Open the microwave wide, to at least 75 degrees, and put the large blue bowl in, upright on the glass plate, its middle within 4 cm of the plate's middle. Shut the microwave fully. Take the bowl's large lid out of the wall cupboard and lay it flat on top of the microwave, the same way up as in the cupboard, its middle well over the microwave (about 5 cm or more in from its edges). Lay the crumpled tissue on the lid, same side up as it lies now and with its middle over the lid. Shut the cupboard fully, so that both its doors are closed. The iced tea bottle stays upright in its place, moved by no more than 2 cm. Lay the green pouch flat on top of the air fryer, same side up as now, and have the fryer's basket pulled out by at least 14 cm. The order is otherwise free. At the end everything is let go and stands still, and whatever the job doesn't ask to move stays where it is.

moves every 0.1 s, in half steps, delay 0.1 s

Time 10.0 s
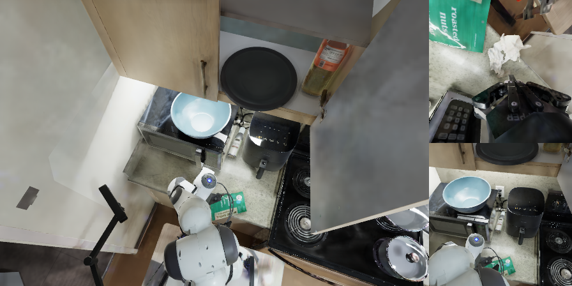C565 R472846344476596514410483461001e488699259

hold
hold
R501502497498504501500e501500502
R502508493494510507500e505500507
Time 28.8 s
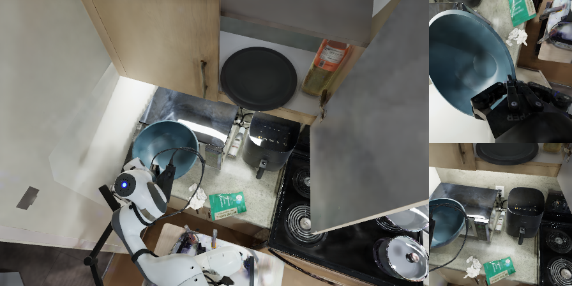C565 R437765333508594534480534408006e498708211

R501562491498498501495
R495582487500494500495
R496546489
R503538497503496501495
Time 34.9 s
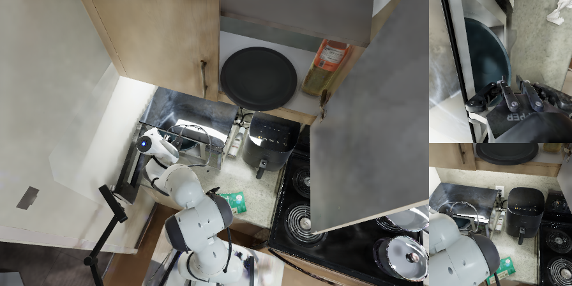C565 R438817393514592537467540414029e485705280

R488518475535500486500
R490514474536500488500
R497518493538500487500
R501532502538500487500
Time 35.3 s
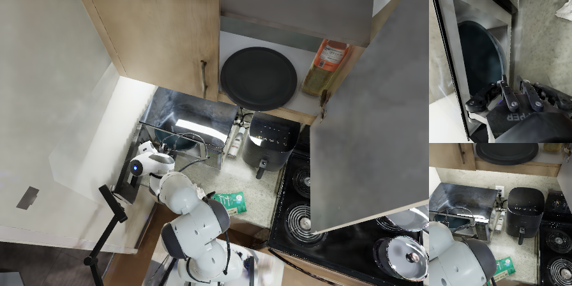C565 R436820389523578559473563427029e483704278

R504540516534500489500
R506538521530500490500
R512520536519500493500
R515508548507500497500
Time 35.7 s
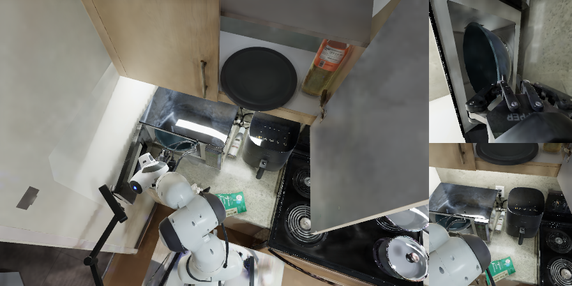C565 R438827392528562573478579442029e481707283

R518498557
R515500550
R508506531
R506504526
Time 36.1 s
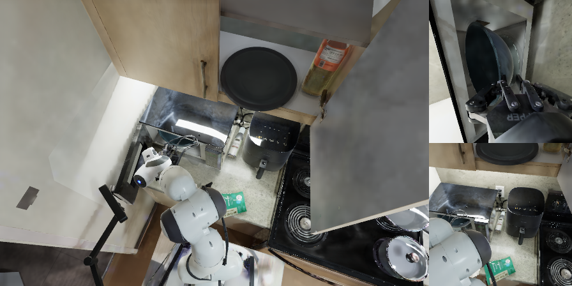C565 R441827401528562573478579442029e481709288

R507502523
R508502525
R506502519
R504502516
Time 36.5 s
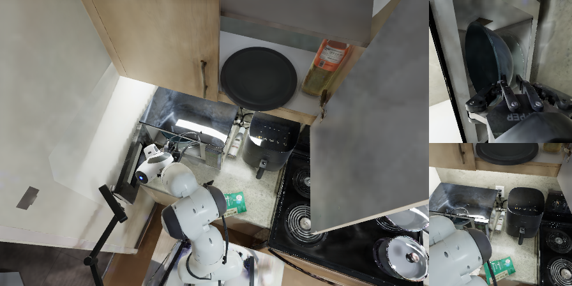C565 R443827406528562573478579442029e482711291

R504502516
R505502517
R505502517
R503502512
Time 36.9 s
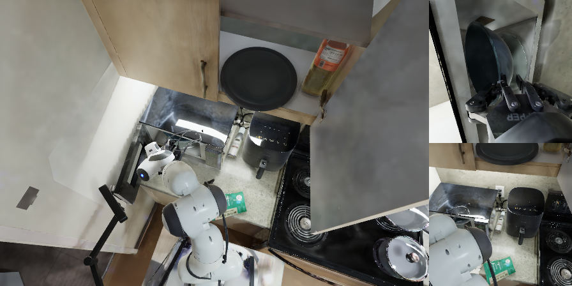C565 R444827408528562573478579442029e482711292

R500500504
hold
hold
hold
R492490473496498501472
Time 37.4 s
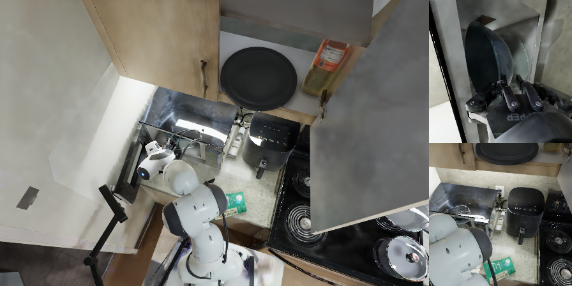C565 R444827409528562573478579442029e482711291

R483480446491494504472
R487476447493496503476
R487474451491496504486
R478478451485494506500
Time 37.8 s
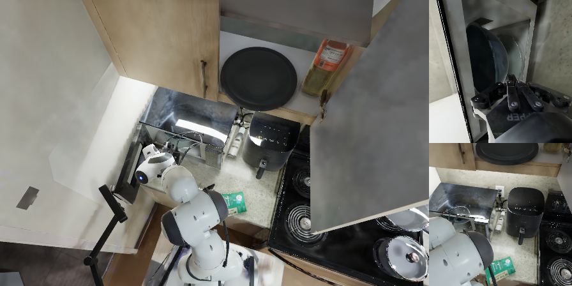C565 R440823400524566571478575438001e483706283

R473468438482492509500
R487472458491496504500
R477472464482496509500
R458464465472496517500
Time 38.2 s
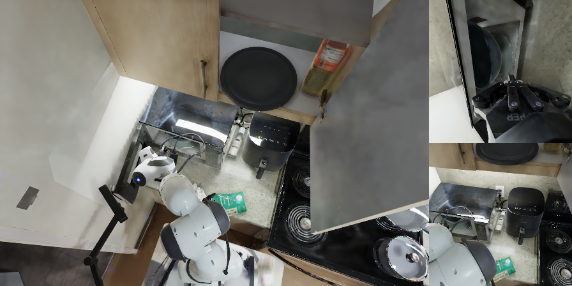C565 R435818390518574565477567429001e483703273

R448438462467494524500
R457442461469496521500
R471476475479496513500
R468470480478496515500
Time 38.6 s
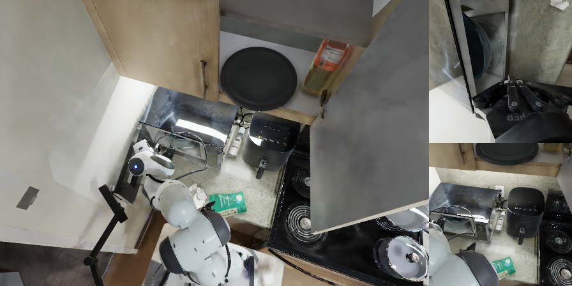C565 R426807384504587549472548417001e483700266

R461462472473496519500
R447442463465492525500
R448440462466492522500
R453450467468494521500
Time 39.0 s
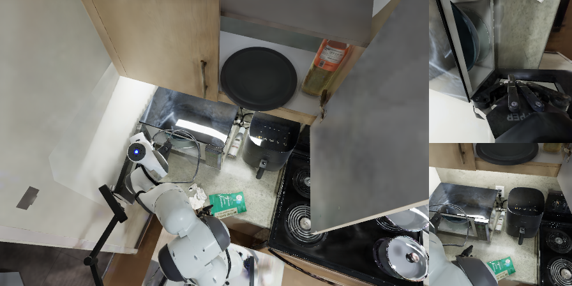C565 R417798378489594531469526409001e483700262

R451452470468494523500
R443448469468494523500
R434446470468494523500
R430470487478494515500
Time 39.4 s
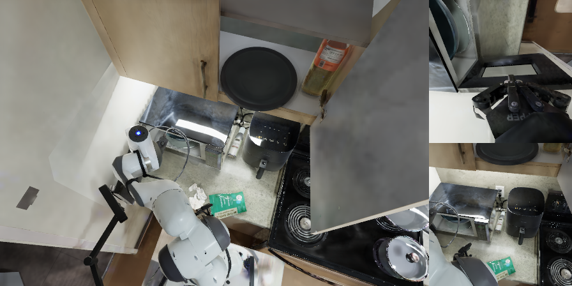C565 R406787372473596509470501405001e482700264

R427490501487496510500
R423506507491500506500
R452500504
R458504508
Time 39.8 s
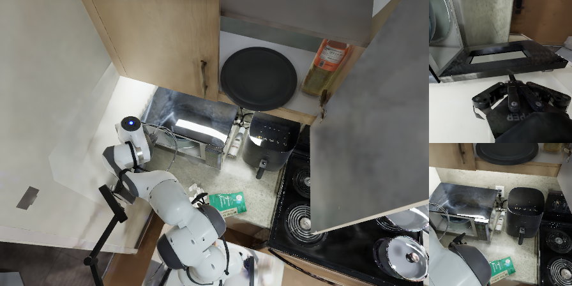C565 R392786372468595502472493404001e480703273

R450514509
R430522513
R452542515
R480556510
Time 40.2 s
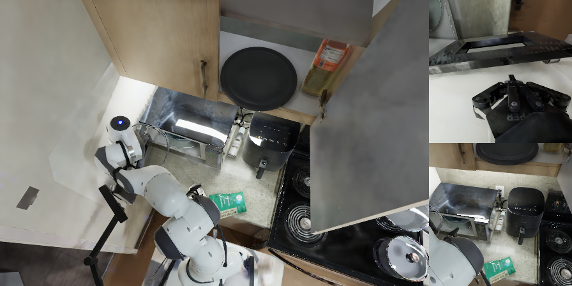C565 R381791374468595502472492404001e477706279

R506562500501502497500
R517558493
R546528486506506493500
R565506480508510493500
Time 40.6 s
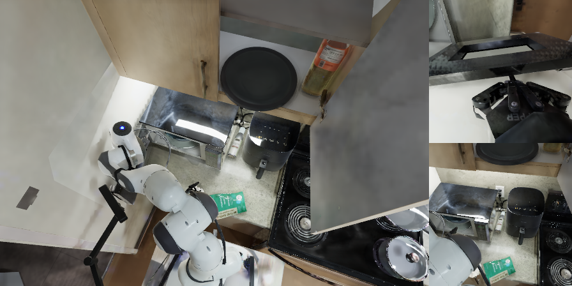C565 R384802374470595504470494405001e477706279

R574498475507512491500
R569500479506508489500
R568504488508504488500
R570502492508504488500
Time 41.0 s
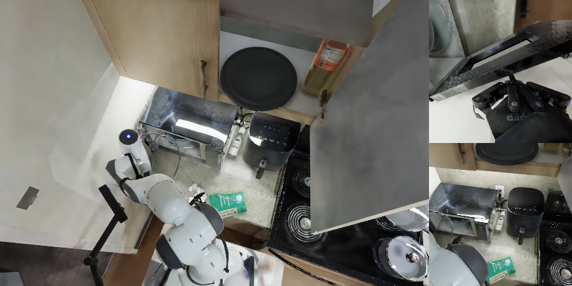C565 R399801370478597511465502407001e480702270

R573500495508504488500
R574502501507502486500
R569502505508502488500
R571502511508502488500
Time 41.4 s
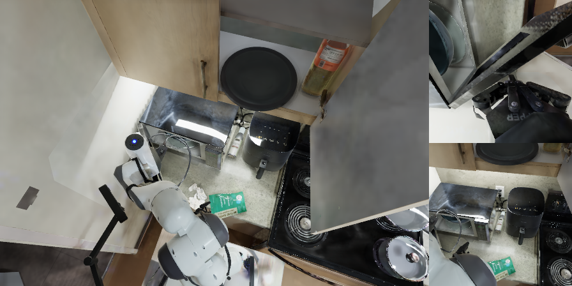C565 R414801370486598516463510408001e483700263

R571500515510502487500
R568502518508502488500
R567502523508502488500
R565500528508502488500
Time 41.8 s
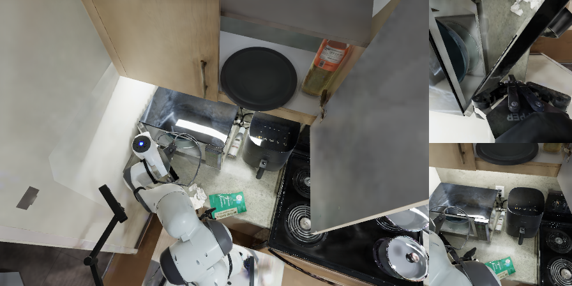C565 R427801374495597522463519409001e485699260

R562500531508502488500
R562502536508502488500
R559502539508502488500
R555502541508502488500
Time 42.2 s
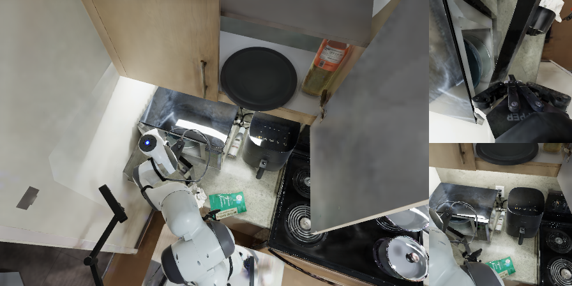C565 R440801381503596528465527411001e486699261

R547502544506502489500
R535502540505502491500
R527502535504500494500
R520500524504500494500
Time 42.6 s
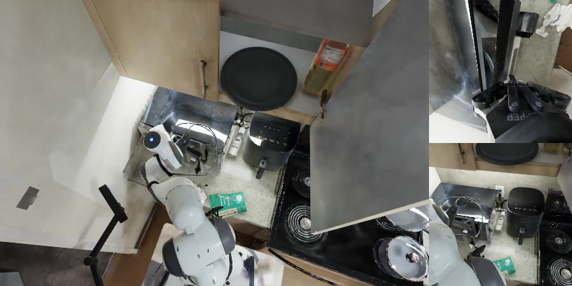C565 R448801389509594532466533412001e486700264

R516500519
R514500518503502497500
R514502518
R511502517503500497500
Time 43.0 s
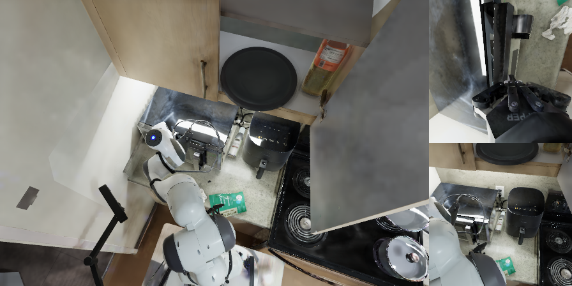C565 R452801392512593534466536413001e486700266

R508502514
R506502509
R506502509
R504500509
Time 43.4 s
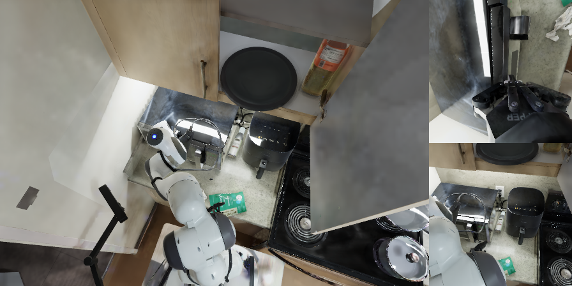C565 R453801394513593534467537413001e486701267

R502500510
R504500509
R503500507
R503500507
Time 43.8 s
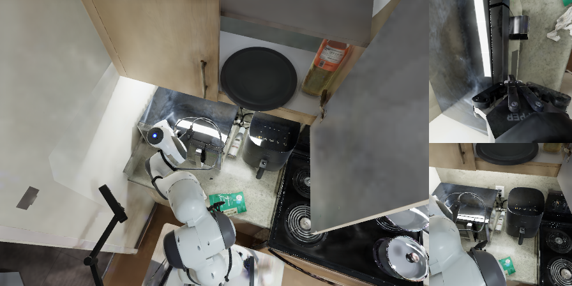C565 R453801395513593534467537413000e486700267

R503500507
R503500507
R503500507
R503500507
R503500507
R503500507
R500480483501500497540
R495458459501500497540
R512428448506502489540
R527422448512504480540
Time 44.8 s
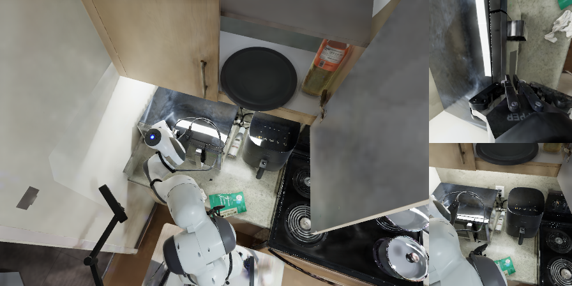C565 R453793389516592536468539414023e487699261

R547436477517504472539
R550450495520504468530
R555452504519506467520
R553448503519506467511
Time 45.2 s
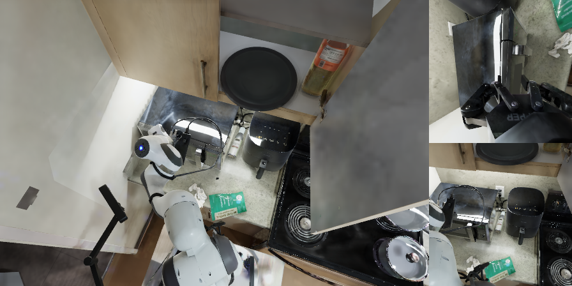C565 R463780387536581547476556421061e487698249

R551444499520504468500
R552446501520504468500
R558444499522504470500
R558436499522504470500
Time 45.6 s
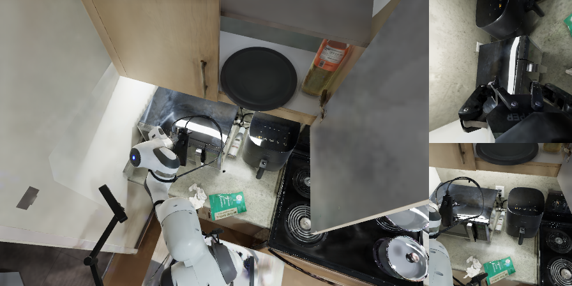C565 R474768387554563556489571430062e486699243

R564428494526500473500
R569422494527500476500
R570418492529498482500
R569416490529496486500
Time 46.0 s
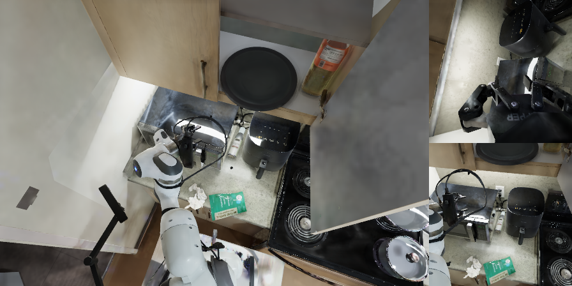C565 R487751386563541566502584446062e485700232

R568416488529492491500
R568416486528492495500
R568416486529490502500
R565414485527488504500
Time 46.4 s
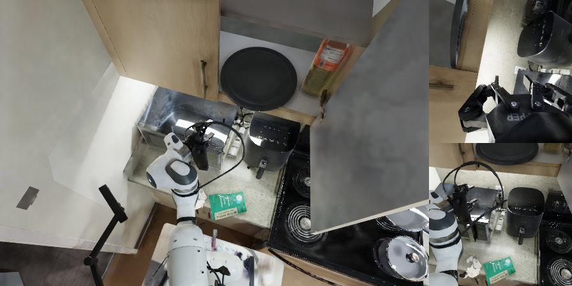C565 R501733383561524576507593465062e485704220

R564416483526484507500
R564416481527484509500
R562416484528484510500
R563414486527486509500
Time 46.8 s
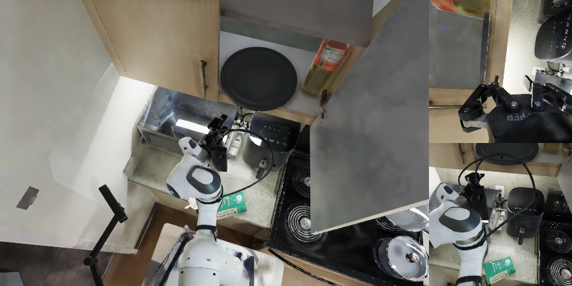C565 R514714379551511585504599485062e486707212

R558420488524488507500
R551426488523488508500
R526460494512492504500
R508488499
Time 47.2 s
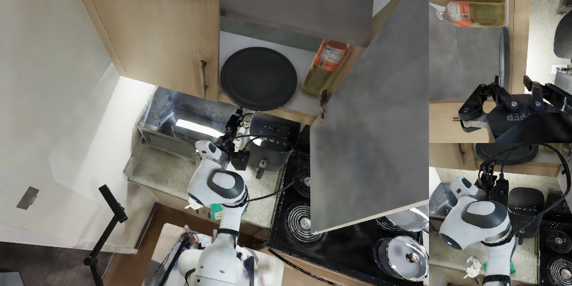C565 R525700377544500590500600500062e489708210

R494508502
hold
hold
hold
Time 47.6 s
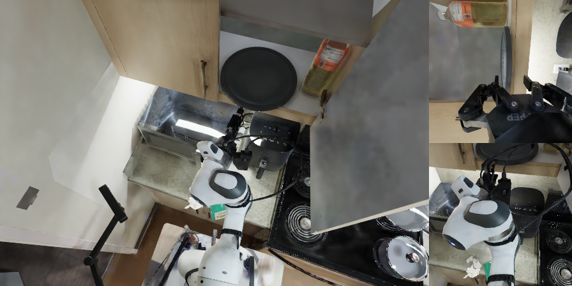C565 R524701377544501590500600499062e491707211

R509500518
R518500536
R521500548
R517498543
R511496528
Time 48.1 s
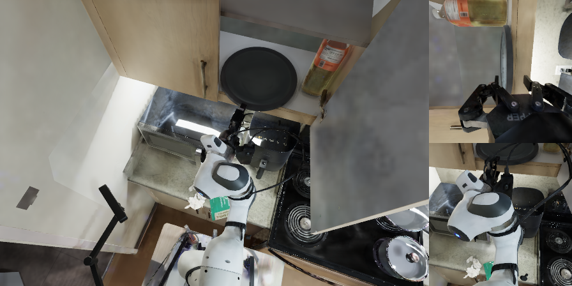C565 R528701384544501590500600499062e493705216

R506498515
R506500515
R506500515
R507500519
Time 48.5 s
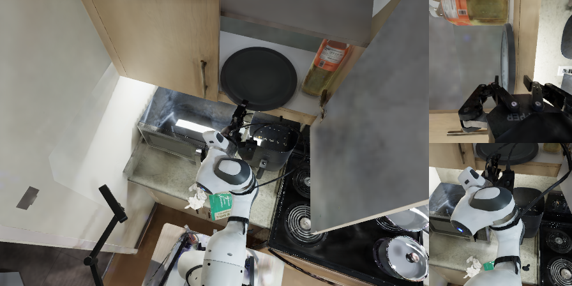C565 R529701387544501590500600499062e495703220

R505500517
R506498515
R506498515
R505500513
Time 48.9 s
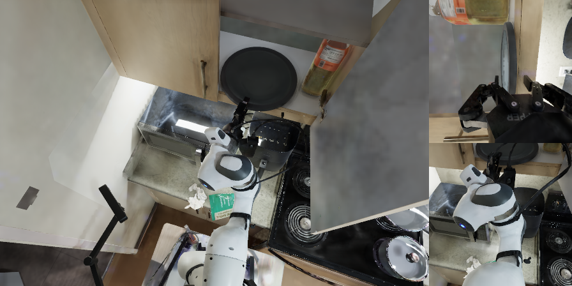C565 R531701390544501590500600499062e496703223

R501500508
hold
hold
hold
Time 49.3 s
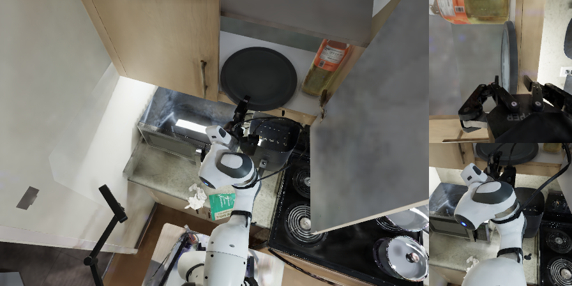C565 R531701391544501590500600499062e496702224

hold
R500500500502500499460
R500500500502500499460
R500500500500500500460
R500502500498500501460
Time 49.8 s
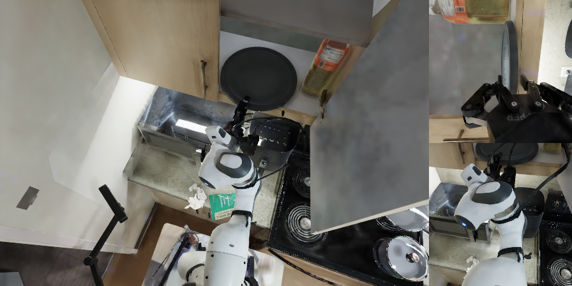C565 R531701391544500590500600500039e496702224

R500502500500500500462
R502500499500500500472
R500500500500500500482
R500498500500500500486
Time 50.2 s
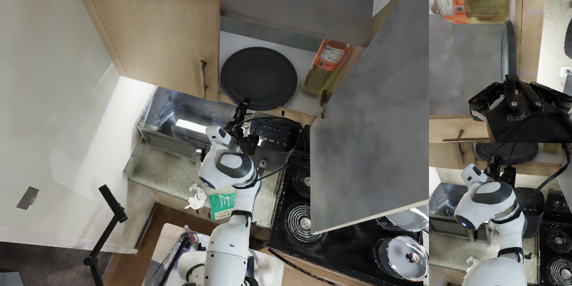C565 R531701391544501590500600499015e496702224

R500498500500500500486
R500500500500500500486
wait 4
R500478494
R498458490500504500490
R491460461500514500490
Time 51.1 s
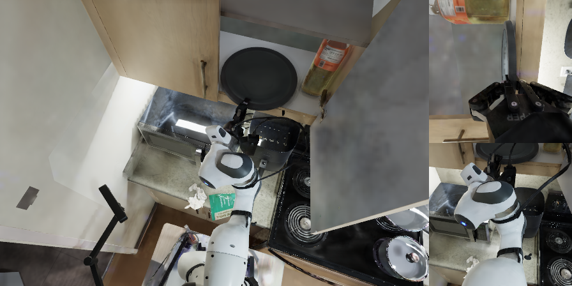C565 R531697390545501589500600499015e495703221

R482484438500522500490
R480504433500522500490
R482500434500520500490
R484494438500520500490
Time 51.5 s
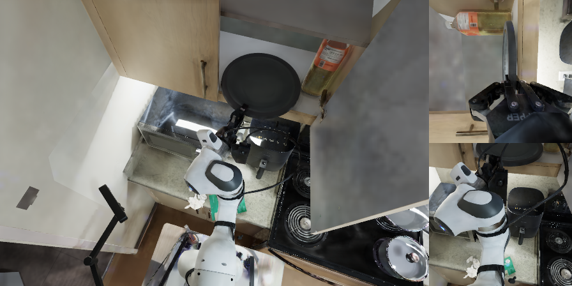C565 R528695378557500582500600500015e489707212

R478498429500522500490
R482498449502514499490
R482500454500510500490
R476498451500510500490
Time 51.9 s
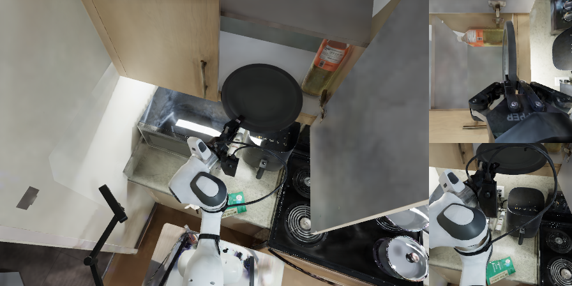C565 R524695368565501576500600500015e485713202

R464498430500514500490
R474498450500510500490
R477502459500508500490
R472498455500508500490
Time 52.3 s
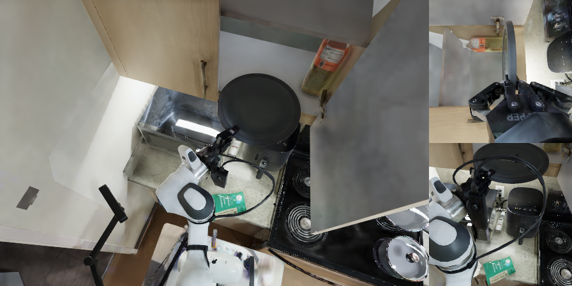C565 R519695358570501571499600500015e483719195

R456496433499510498490
R472498451500506500490
R479502459500506500490
R474502456500508500490
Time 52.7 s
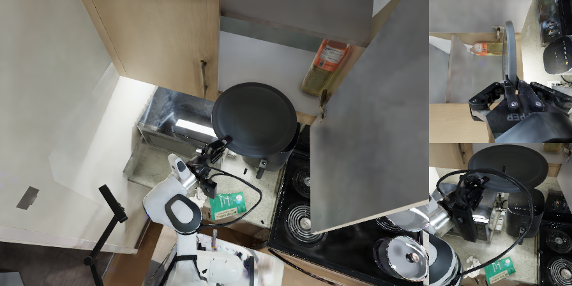C565 R513695348574501567499600499015e482725189

R458498433502512499490
R470498452502508499490
R475512465500508500490
R468522463498508501490
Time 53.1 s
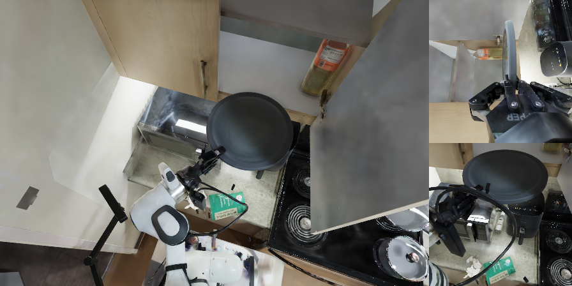C565 R507695338578501563499600500015e481731184

R454524445499512498490
R459540462501510497490
R474556493502508499490
R480560510
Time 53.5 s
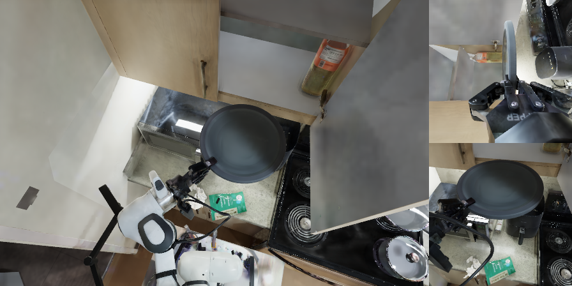C565 R498704332582501558500600499015e479735182

R484538504502506499490
R486526501
R490524502
R491524506500502500490
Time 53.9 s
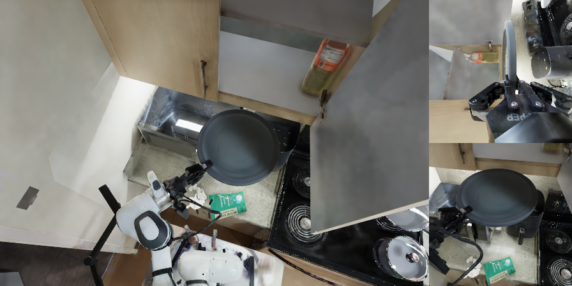C565 R495712333583501556500600500015e476734183

R493518503
R493512503
R496510501502504499490
R496510501
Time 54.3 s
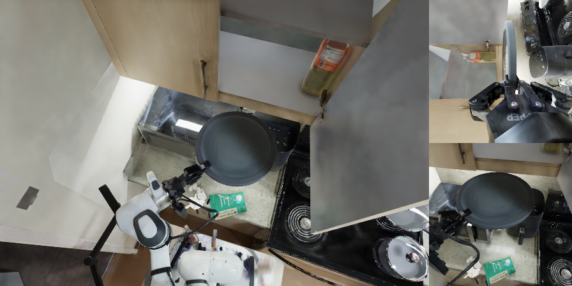C565 R494715333584501555499600499015e475734184

R494512502
R494510502
R498506501
hold
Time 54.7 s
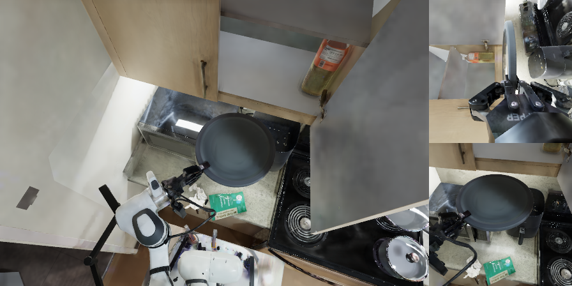C565 R493718334584501554499600499015e474734184

hold
hold
hold
hold
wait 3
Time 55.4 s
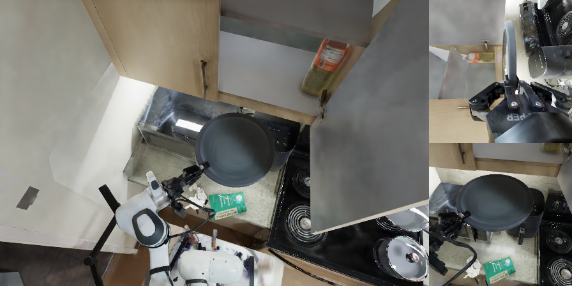C565 R493717334584500554500600500015e474733185

hold
R499502503e501494504
R500508515501498502490e513478512
R500516532500496504490e528456528
R500528549498494507490e546434544
R497538564498492507490e557420561
